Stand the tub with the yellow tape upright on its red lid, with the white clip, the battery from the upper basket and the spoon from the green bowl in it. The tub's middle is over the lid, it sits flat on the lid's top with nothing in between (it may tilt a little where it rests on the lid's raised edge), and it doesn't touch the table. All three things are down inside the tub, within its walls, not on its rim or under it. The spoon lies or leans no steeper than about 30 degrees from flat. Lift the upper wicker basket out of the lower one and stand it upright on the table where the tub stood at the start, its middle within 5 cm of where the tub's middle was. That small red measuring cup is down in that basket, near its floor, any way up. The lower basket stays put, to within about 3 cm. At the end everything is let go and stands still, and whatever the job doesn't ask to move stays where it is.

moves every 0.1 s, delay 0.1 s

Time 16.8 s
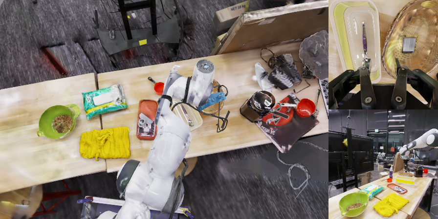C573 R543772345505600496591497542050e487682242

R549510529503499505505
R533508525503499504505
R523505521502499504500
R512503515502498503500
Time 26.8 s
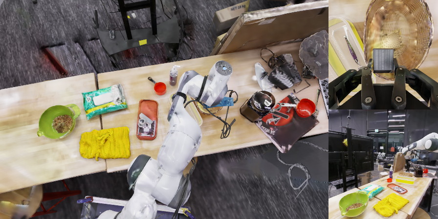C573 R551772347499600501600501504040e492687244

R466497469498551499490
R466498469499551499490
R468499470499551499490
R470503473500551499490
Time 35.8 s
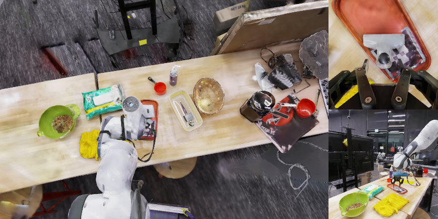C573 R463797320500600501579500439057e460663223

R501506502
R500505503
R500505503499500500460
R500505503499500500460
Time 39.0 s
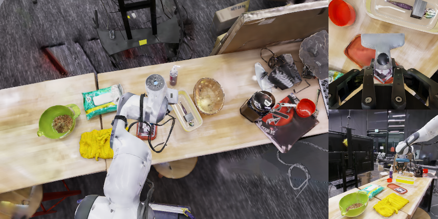C573 R494766333502600502563500422032e465663221

R563514541498518502490
R551524536498515502490
R531538526499509502490
R516547517499505503490
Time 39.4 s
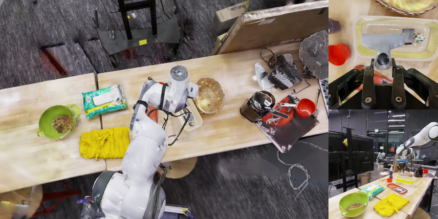C573 R515773343502600500549499413032e472671235

R505545511500503502490
R501539507
R499527504
R497518502
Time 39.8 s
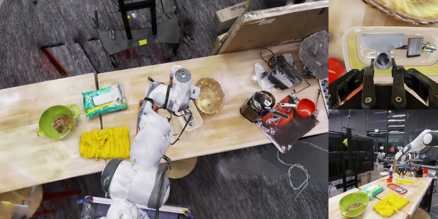C573 R518789346502600498546497411032e475678244

R496510499502501502490
R495506497502501502490
R494501496502501502490
R494497496502501502490
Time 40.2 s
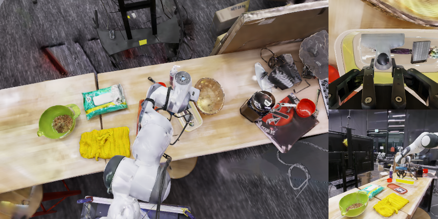C573 R518795347502600498546497411032e476681246

R494494496
R494493496
R494493496
R495493495
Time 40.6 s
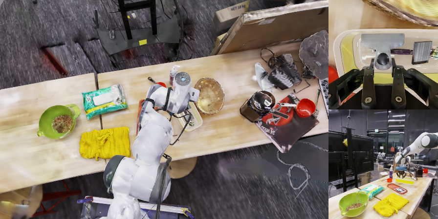C573 R518796347502600499546498411032e476681246

R495493495
R497494495
R498495497
R500497498
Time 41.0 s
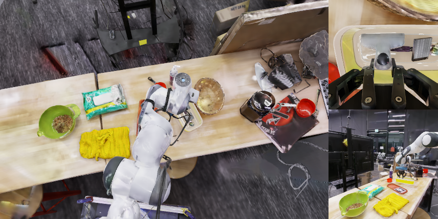C573 R517795346500600500545499411032e475680245

hold
hold
R501502501
R501502502
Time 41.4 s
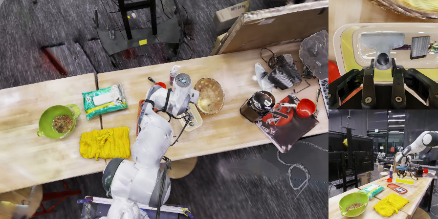C573 R517794345500600500545500411032e475679244

R501501502
R501501502
R501501502
R501501502
R501501502
R501501502
R501501502
R501501502
R501501502
R501501502
R501501502
R501501502500500500520
R501500502500500500520
R501500501500500500520
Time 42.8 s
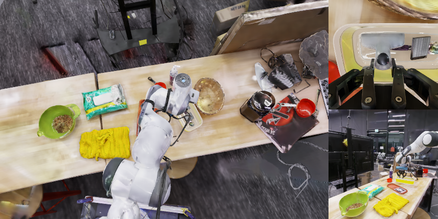C573 R517794345500600500545500411035e475679244

R500500500500500500513
R500493499
R500486499
R499471495
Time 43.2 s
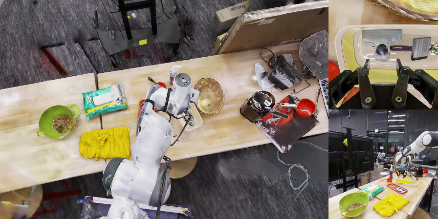C573 R517794346500600500545500411052e475679244

R497457490
R495455483498498501500
R493458478498495500500
R494468475497480499500
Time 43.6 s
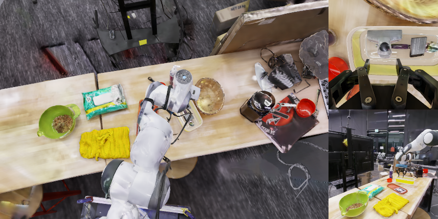C573 R517785347500600502546501411052e475677242

R494479474497466497500
R494487473497456496500
R493490472497452496500
R493490471497449496494
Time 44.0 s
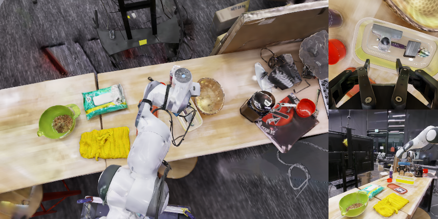C573 R516779345501600502572500431052e474673238

R494488471497448495494
R494488470497448495493
R494488470497449495500
R493489470498449495500
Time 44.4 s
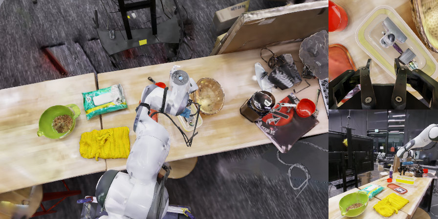C573 R515778341504600502597497476044e474671234

R493490469498449495500
R494492470499453495500
R495492472500456495500
R496494477500470495500
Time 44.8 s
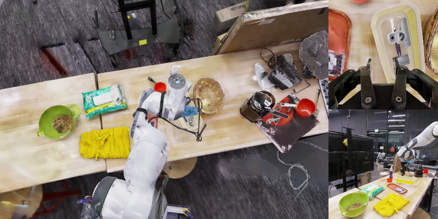C573 R513776336505600502596495526043e473668229

R498494481500483496500
R499495485500492497500
R500495488500496497500
R501496489500498497500
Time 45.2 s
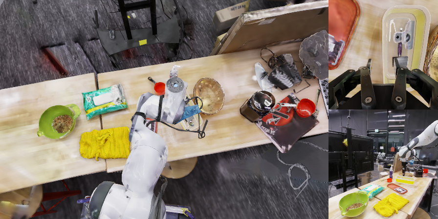C573 R512776333505600503590494544043e472666226

R501496490500498497500
R500496491
R499496493
R499497496
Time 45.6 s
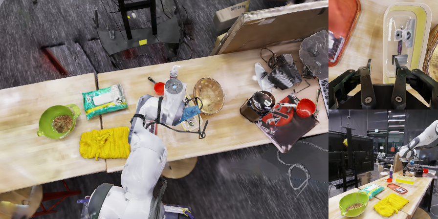C573 R512775332507600503589492546043e471665225

hold
hold
R501502502
R501502502
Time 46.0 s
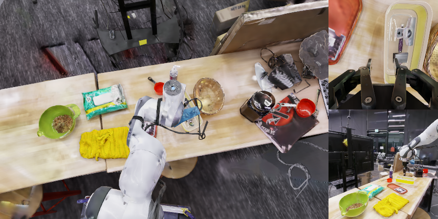C573 R512774330508600504588491546043e471664223

R501502503
R501502503
R501502503
R501502503
R501502503
R501501503
R501501503
R501500503
R501499502
hold
